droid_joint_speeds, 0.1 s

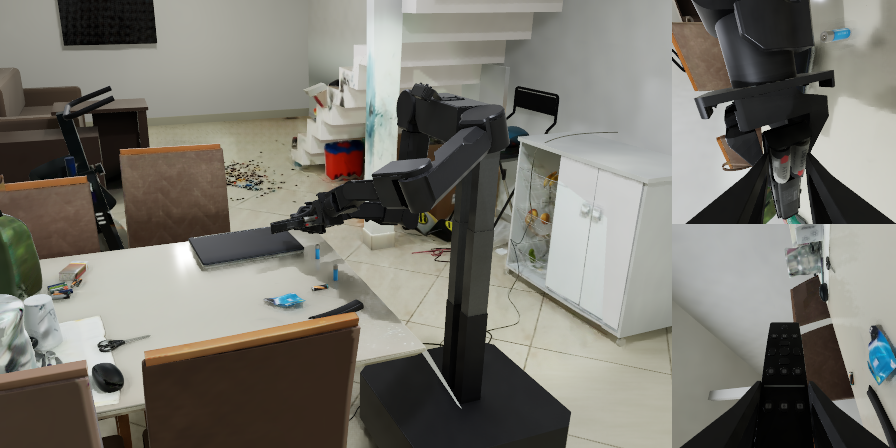R joints -6 -1 13 -96 -103 -12 17, 485 -35 165, 85 52 8, -5 22 -97, 35. L joints 75 -33 -100 103 -24 -21 -4, 437 -14 180, 33 -75 -57, -7 59 -81, 28. Camera 994 1682 813, -33 -88 -34, -94 35 0

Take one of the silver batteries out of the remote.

[0.01, 0.01, 0.01, 0.01, 0.00, 0.02, 0.01, 1.00, 0.03, 0.02, -0.01, 0.00, 0.01, -0.04, -0.01, 1.00]
